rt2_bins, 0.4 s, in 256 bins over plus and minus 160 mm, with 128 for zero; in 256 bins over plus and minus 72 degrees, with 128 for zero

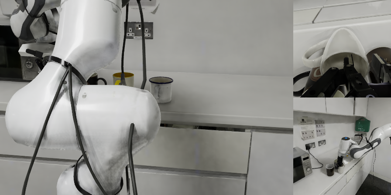R 669 326 87, 25 -1 -97, 10 100 1, 35. Camera -537 -186 435, 94 14 -31, 15 -99 0

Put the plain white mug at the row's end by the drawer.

0 129 128 126 128 128 128 255
